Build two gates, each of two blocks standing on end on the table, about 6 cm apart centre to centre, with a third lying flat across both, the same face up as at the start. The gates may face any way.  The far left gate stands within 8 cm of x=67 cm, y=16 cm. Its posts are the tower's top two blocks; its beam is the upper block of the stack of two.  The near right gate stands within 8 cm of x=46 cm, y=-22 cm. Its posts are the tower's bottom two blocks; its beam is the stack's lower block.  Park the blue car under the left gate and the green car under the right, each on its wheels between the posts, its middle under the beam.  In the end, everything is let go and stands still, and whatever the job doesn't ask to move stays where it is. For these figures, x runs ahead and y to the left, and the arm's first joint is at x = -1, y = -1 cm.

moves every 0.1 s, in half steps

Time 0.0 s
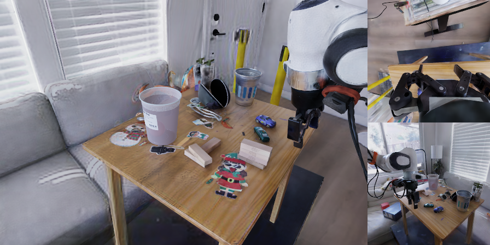C531 R584599389526596508431524432088e660500316

R495486505500504502461
R488474510499508504461
R471462520498522508464
R457456532497536514474
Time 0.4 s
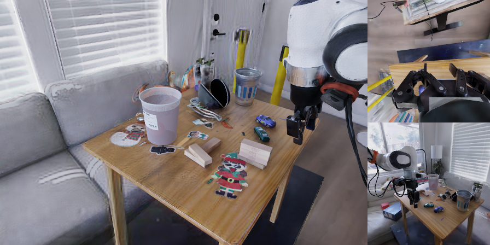C531 R582597390523597508428523435062e659500316

R439456546494550517483
R426462560494560521492
R416472568494564521500
R409480573495566523500
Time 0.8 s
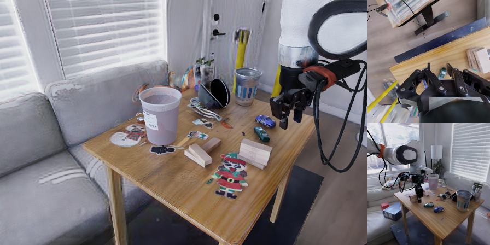C531 R573591397514599502411513457049e654499321

R412492569497560522500
R417498564498556520500
R429506555499548516500
R437510548501540515500
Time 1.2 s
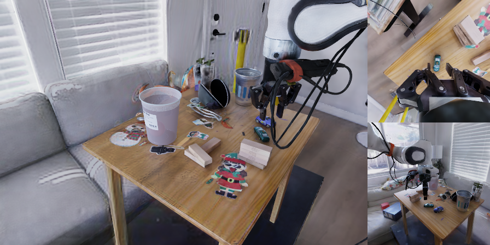C531 R562592405505600500402504482049e648499327

R453516537499530512500
R466520526500520508500
R478512518499514506500
R485504511499508504500
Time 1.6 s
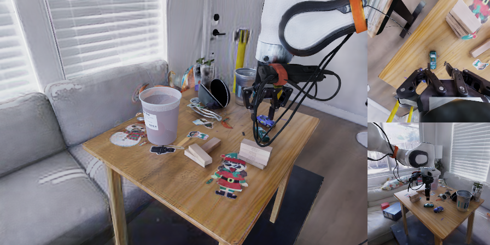C531 R558595408502600501401502490049e645500330

R488498508497506504500
R490494508497506504500
R490494508499506504500
R490494508499504504500
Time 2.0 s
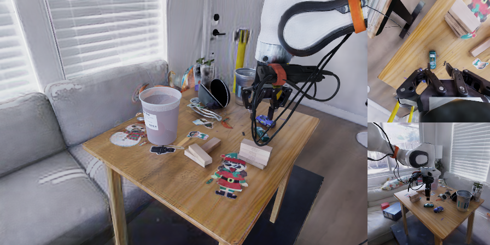C531 R558595408501600501400501491049e645500331

R492496507
R493498505
R495500503
hold
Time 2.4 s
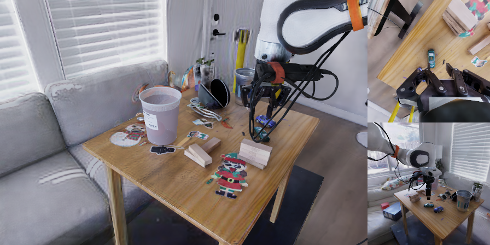C531 R557594409500600500400500493049e644500331

hold
hold
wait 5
R508514500500498500500
R515528499500494500500
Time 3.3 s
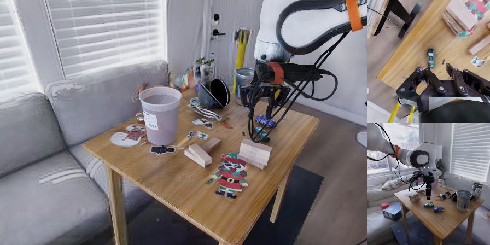C531 R557595410500600500400500493049e644500331

R523546499500488500500
R529562496500482500500
R528566496500484500500
R523566497500488500500
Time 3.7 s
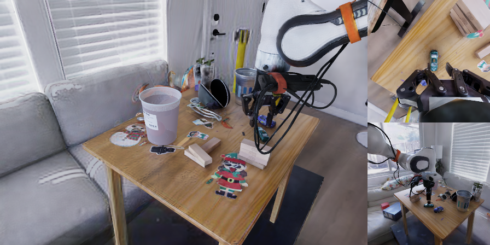C531 R559601410500600500401500488049e644500332

R517556495500492500500
R513546497500494500500
R511534496
R511524498
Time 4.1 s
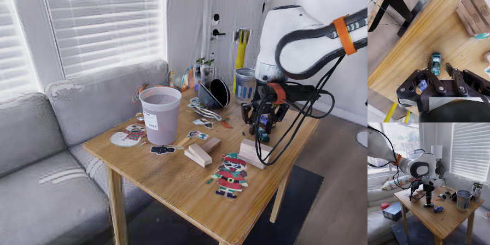C531 R559608410500600500401500487049e642500333

R511516498
R511510498
R511508498
R511508498
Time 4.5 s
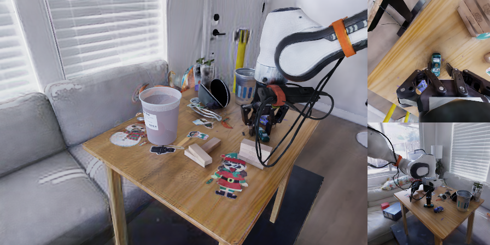C531 R559609410500600500401500486049e642500334

R511506498500496500460
R509504498500496500460
R505500497500498500460
R503502495500498500462
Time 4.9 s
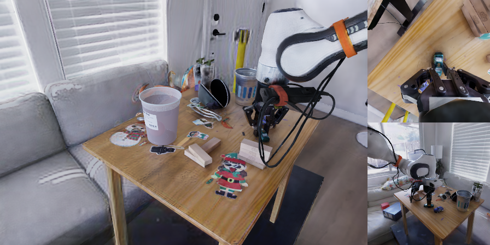C531 R561610410500600500401500485027e642500334

R502504492500500500472
R502504492500500500474
R502504492500500498474
R502504492498500498474
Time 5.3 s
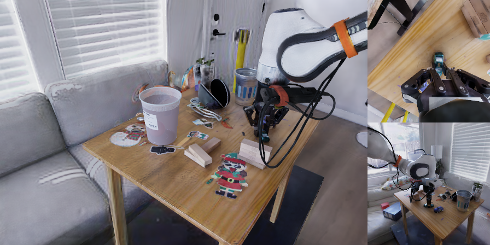C531 R561610410499600500401500484026e643500333

R501504494
R501504496
R500504498
R500504498
R500486498
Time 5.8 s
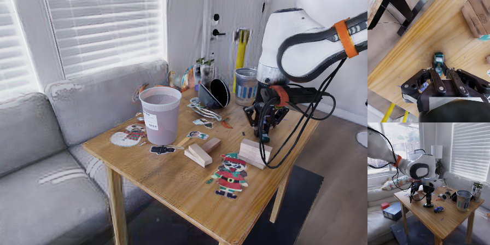C531 R561610410499600500401500484025e643500333

R500470498
R504432501500494498490
R509394506500490500490
R522368523500482500490
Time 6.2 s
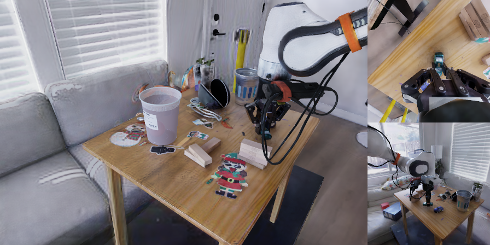C531 R561604409500600500402500481025e644500332

R536360534500478500490
R558388553500476500490
R574422567500476500490
R591468581500474500490
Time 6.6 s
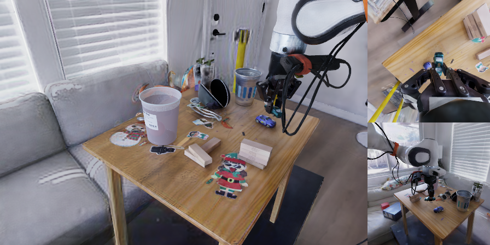C531 R569591415499600500405499470025e649499329

R602502589500474498490
R599526584501474496490
R590542578503474496490
R571552570505476497490
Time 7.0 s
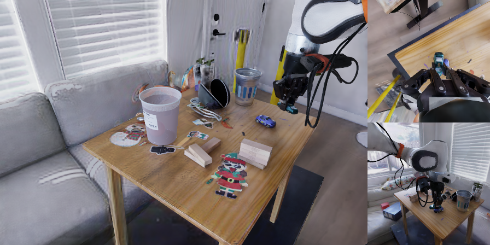C531 R584595425499600498409498458025e650499331

R558556563505480497490
R539556549505486497490
R526552540507490497490
R514544532506494499490
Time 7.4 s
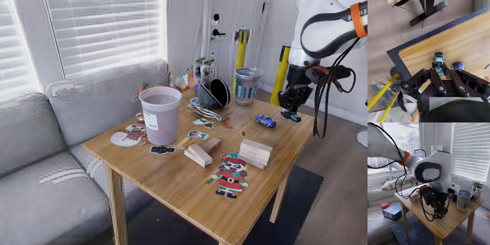C531 R589606430499600497412498453025e648500335

R509534526506496499490
R507520524506496499490
R508510522506498499490
R508504522
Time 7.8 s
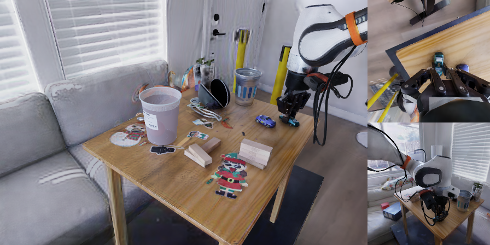C531 R589609431499600498412498452026e647500336

R508504520
R508504520
R508504518
R508504518
R508504518
R508504518
R508504518
R504500509
R500494498
R500494498
R500494500
R502494500502498498524
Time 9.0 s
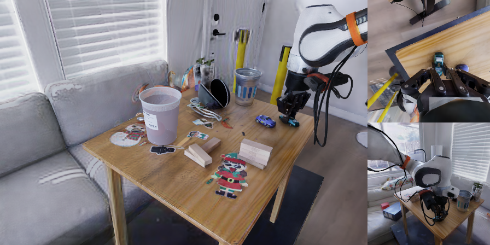C531 R589609430499600498413498452025e648500336

R502494502502498498524
R502494502502498498524
R501494504502500498516
R503492507504500499508
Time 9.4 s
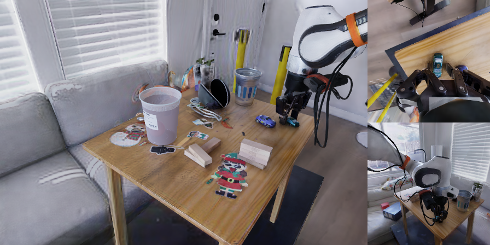C531 R589610429499600498413498451050e648500336

R504490509
R504490509
R503492507
R501494504
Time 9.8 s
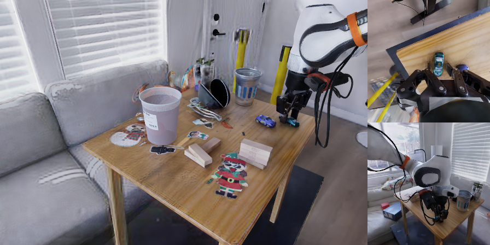C531 R589609430500600500413500451049e648500335

hold
hold
hold
R500484500
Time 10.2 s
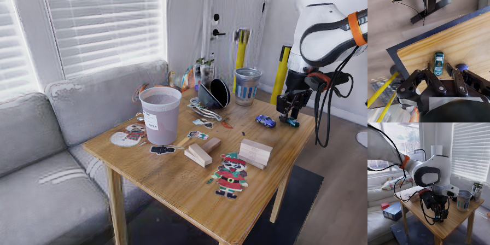C531 R589608431500600500413500451049e648500335

R500468500
R494460499500512500500
R488458498502524500500
R481462494502542500500
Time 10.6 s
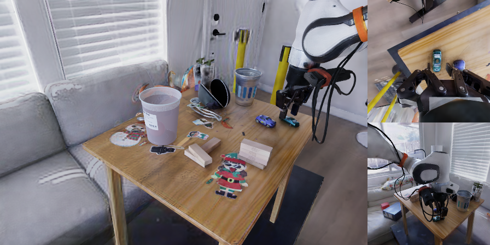C531 R588604431498600503409500458049e649500333

R475466491502554500500
R470470489504564499536
R465474491506572499536
R461476492506576499534
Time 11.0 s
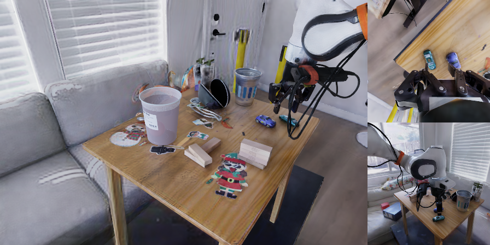C531 R583600429499600507401500490065e650499330

R460480494508578500525
R460482496509578498516
R460484498509578498508
R458486497509578496500
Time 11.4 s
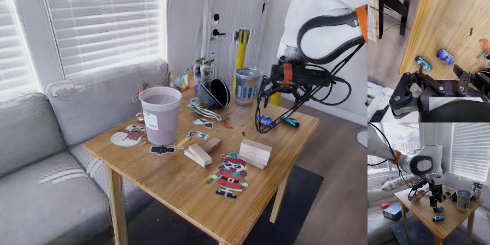C531 R577598427503599513404499529086e648499329

R458490497507580495500
R459496500504574493500
R461500502502570492500
R464506505500560492500
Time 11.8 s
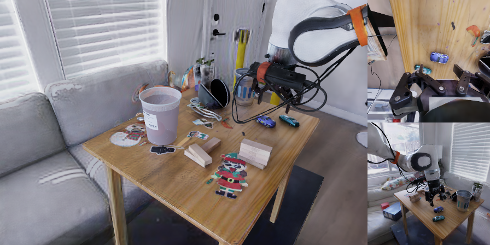C531 R571596426509598517422497562086e646500330

R468508506498550491500
R476516507495538493500
R480522508495528493500
R486518507495516495500
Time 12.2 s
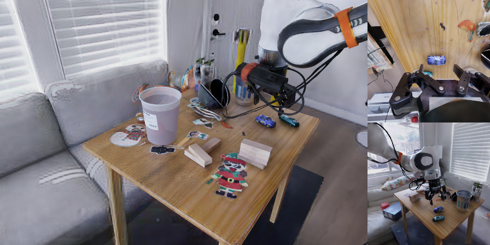C531 R568598426513598516434497575086e642500334

R491512506495510495500
R493506505495504495500
R495502503495502497500
R495502503493502496500
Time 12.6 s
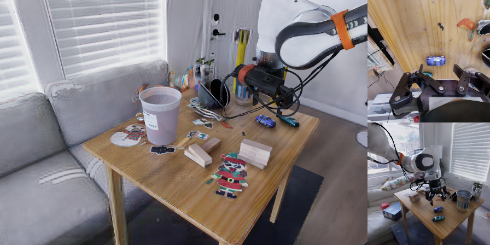C531 R568599426514598516437497577086e641500335

R496502501493502496500
R493502503495502497500
R494504501
R494504499
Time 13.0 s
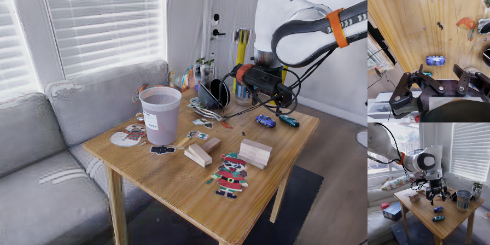C531 R568599427516598514437500578086e640501337

R496502497
R497500495
R499498494
R499498494
R499498494
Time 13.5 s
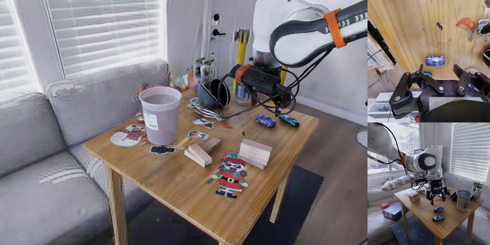C531 R567599427517598513437500578086e639501338

R499498494
R501498496
R503498496
R502498498
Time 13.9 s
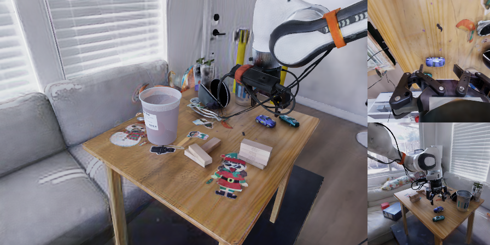C531 R567599427516598513438500578086e639501337

R504498499
R504498499
R504498499
R504500499
hold
R502502498
R502502498
R502502498
R502502498
R506514501
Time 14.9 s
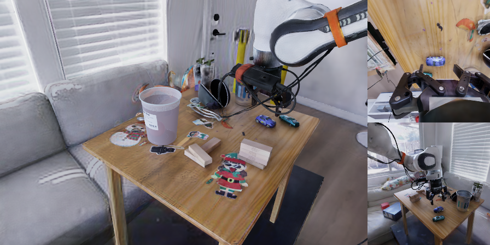C531 R567599427517598513438500578086e640501337

R507526504
R511538508
R510546512
R505548517
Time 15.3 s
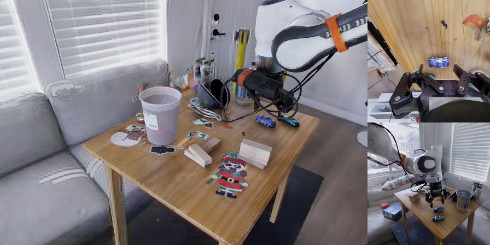C531 R570603426517598511438502579086e640501337

R502548519
R498542520
R496536520
R495528522
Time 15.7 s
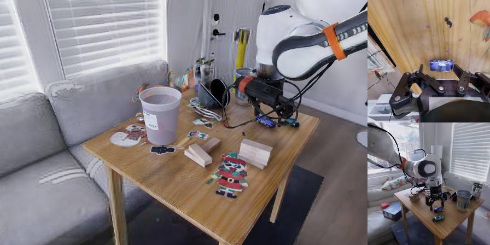C531 R571608426517598511439502579086e639501338

R495522522
R494516521
R494512521504496501500
R494510521504496501500
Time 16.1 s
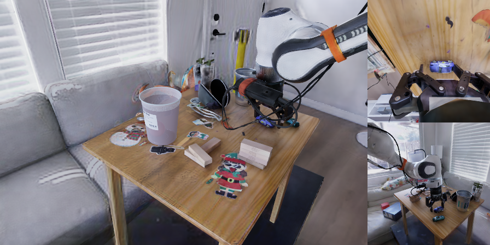C531 R571610426517598510439502579086e639501339

R494510521504496501500
R494510521504496501460
R496508518504496499460
R499506516504496499460
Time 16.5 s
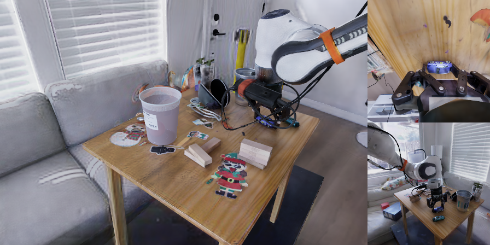C531 R570611427516598512438501578074e638502340

R500502510502498498460
R501494504500498498460
R501494504500498498460
R499496504500500498460
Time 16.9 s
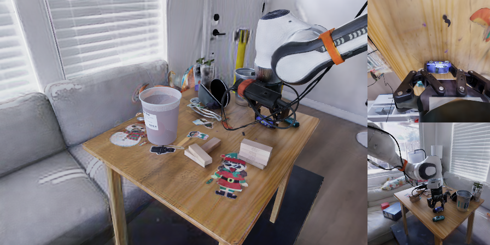C531 R570611428516598513437500578067e638502340

R499496504
R499496504
R499496504
R499496504
R498480502
R496466497
R487452477500498500490
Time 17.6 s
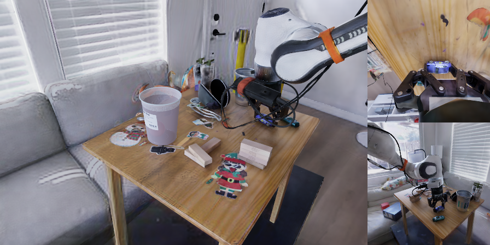C531 R570610429516598513437500578067e638502340

R477440452498494498490
R457428415498484498490
R438418385498476500490
R422414367498466500490
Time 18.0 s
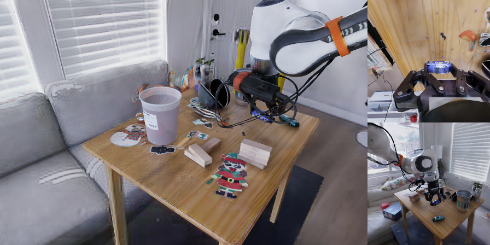C531 R562601420516597516431499573067e640501335

R411414361496460501490
R402418365494458501490
R394424371494458501490
R384432382494458501490
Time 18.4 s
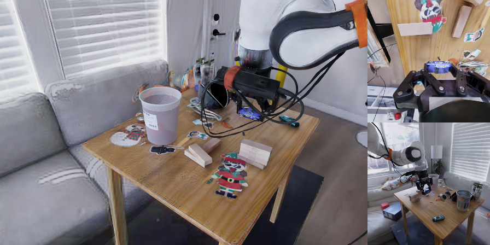C531 R546589402511597521417498556067e641500330

R376440390492456498490
R364450400492456498490
R353460410491456496490
R344474426491456496490
